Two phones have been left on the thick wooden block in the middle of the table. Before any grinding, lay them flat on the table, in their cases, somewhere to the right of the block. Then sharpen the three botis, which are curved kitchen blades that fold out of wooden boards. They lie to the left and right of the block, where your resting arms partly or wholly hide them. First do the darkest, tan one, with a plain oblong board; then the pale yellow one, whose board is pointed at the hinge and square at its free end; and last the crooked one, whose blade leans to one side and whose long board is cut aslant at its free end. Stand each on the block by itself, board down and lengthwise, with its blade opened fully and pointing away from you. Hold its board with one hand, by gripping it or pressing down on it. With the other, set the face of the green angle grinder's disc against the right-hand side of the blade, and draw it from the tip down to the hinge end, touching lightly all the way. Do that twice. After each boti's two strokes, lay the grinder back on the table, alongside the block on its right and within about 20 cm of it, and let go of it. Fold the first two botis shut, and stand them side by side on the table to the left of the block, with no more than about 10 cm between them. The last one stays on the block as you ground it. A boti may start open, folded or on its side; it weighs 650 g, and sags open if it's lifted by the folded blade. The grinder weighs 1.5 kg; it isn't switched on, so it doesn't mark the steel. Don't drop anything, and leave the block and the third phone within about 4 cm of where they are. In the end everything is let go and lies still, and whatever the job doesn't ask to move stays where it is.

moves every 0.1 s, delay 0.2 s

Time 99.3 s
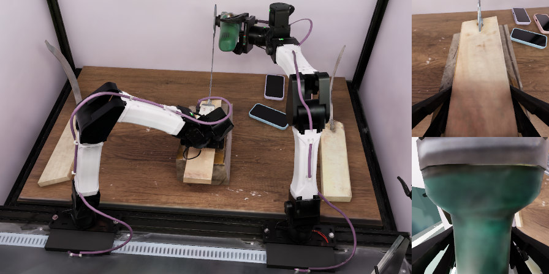C544 R514673538408508538498597475063 L502737488508567574599501488081

R491532496497503502490 L502500501
R491533496495503502490
R491535495493503502490 L502500501
R490537494492502501490
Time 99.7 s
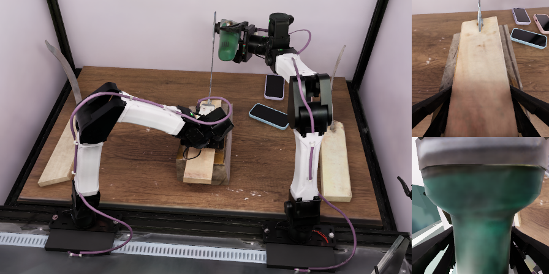C544 R514678534408507538497597476063 L502737488508566574599501488081

R491535493492503501490
R491532491492503501490
R491530489493503502490
R490526488494503502490
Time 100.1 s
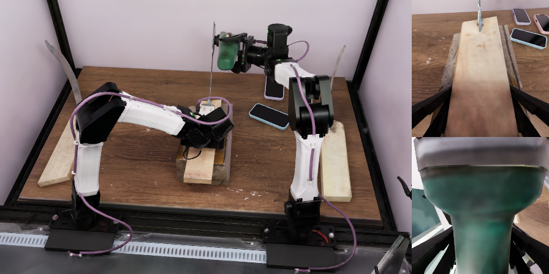C544 R513686530407509537496595469063 L502737488508566574599500489081

R491521486496502502490
R491517485496503502490
R491514483496502502490
R491510482497503502490
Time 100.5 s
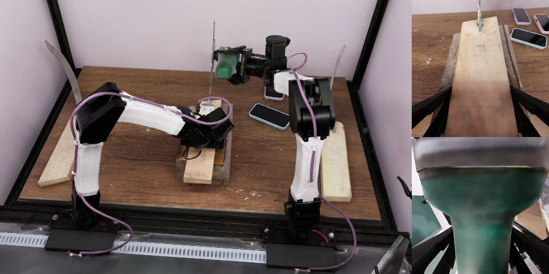C544 R512694525407511536495591459063 L502737488508566574599501488081

R491507482499503502490
R491503481500503502490
R491501481501502502490
R492499485502502502490
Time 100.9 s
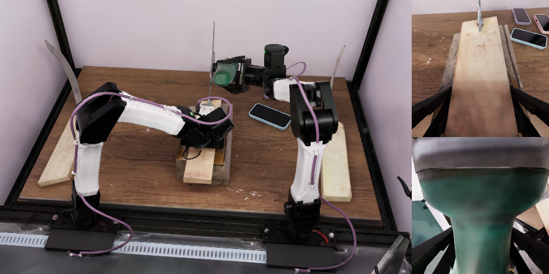C544 R511698518407514535494587451063 L502737488508566574599501489081

R492499489503502502490
R497501493503502501490
R502502495503502501490 L502500501
R515503496502501500490 L502500501
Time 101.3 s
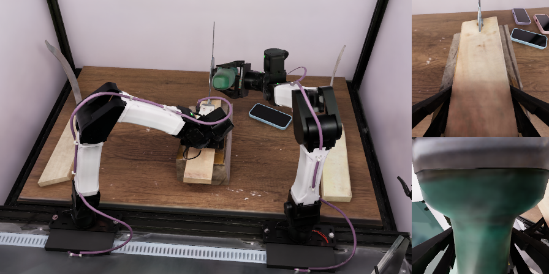C544 R511698513407514535493585448063 L502737488508566574599501489081

R525504496501500500490 L502500501
R538505495499499500490
R546508495499500499490 L502500501
R536513492499498497490 L502500501
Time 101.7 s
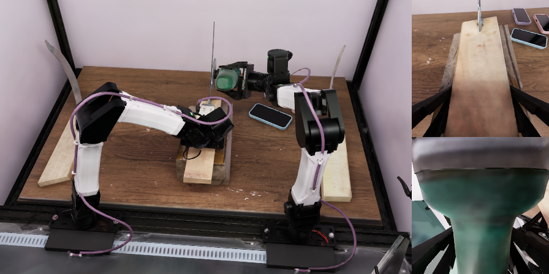C544 R514696510407513534492584447063 L502737488508566574599501489081

R522518488498494496490
R508523479498489493490
R502525473498486491490 L502500501
R503522468500484488490 L502500501
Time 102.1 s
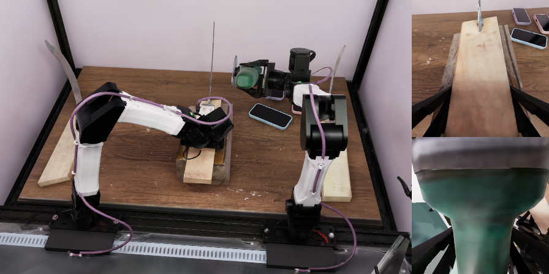C544 R529695510409515539492585448063 L502737488508566574599501489081

R507515466503484486490
R510511465505485485490 L502500501
R511514464505486485490 L502500501
R510522462503487483490 L502500501
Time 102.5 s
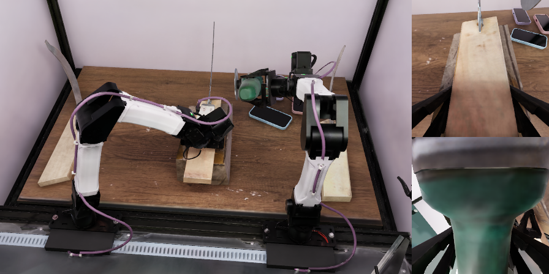C544 R531701503409529531509585448063 L502737488508566574599501489081

R510527460500487483490 L502500501
R510528460499487482490
R511526461499488481490 L502500501
R511524463500488481490 L502500501
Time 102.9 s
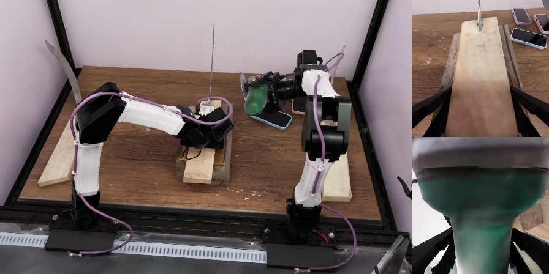C544 R536705496416545529532585459063 L502737488508566574599501489081

R511524464500488481490 L502500501
R509528467499488481490 L502500501
R508535469498488480490 L502500501
R507544472496489480490
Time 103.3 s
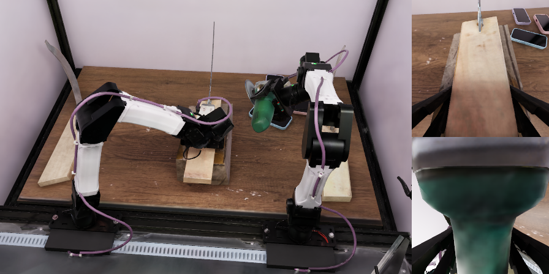C544 R542708489428563530556578471063 L502737488508566574599501489081

R505553474494490479490 L502500501
R504560478493490478490 L502500501
R503561484494491476490
R504560491496492475490 L502500501
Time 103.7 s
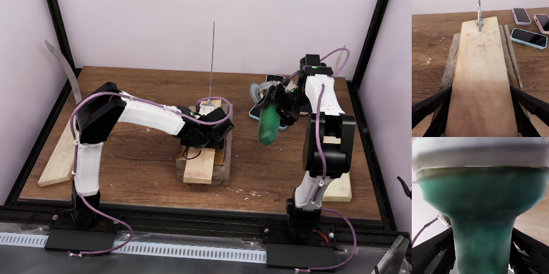C544 R547713484443575533574565482063 L502737488508566574599501489081

R506559496499493474490
R508558499500494473490
R511559501501495471490
R511549501499497477490 L502500501
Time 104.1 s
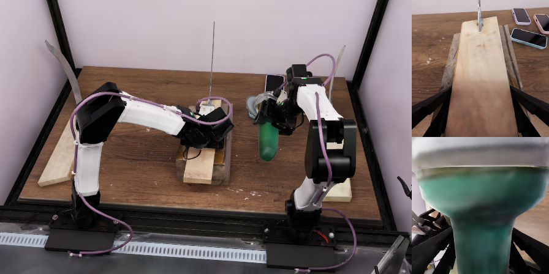C544 R547723482458585533588547491063 L502737488508566574599501489081

R512547502499499477490
R513543503499499478490 L502500501
R514543504500500478490 L502500501
R514538502499501481490 L502500501
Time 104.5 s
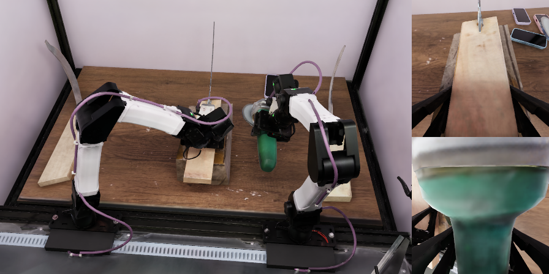C544 R547732481472589536595531498063 L502737488508566574599501489081

R514536500498501482490 L502500501
R514534500497502483490
R514534500498502482490 L502500501
R515534500498502482490 L502500501
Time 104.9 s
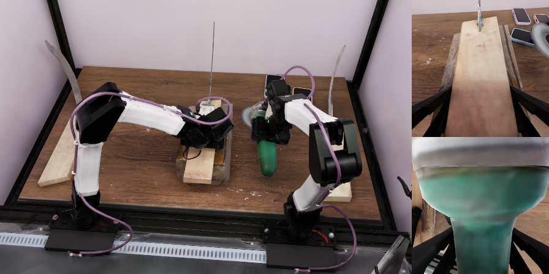C544 R547737482480590540598520502063 L502737488508566574599501489081

R516535500497503482490 L502500501
R517535499497503482490 L502500501
R516534499497503483490
R517532500496504484490
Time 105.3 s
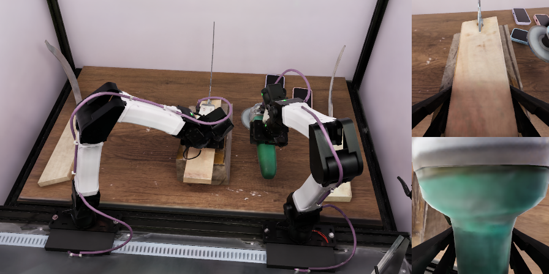C544 R548739482485590542599514504063 L502737488508566574599501489081

R517529499495504486490 L502500501
R517527499495505487490 L502500501
R516527499495505487490
R517528499494505487490 L502500501
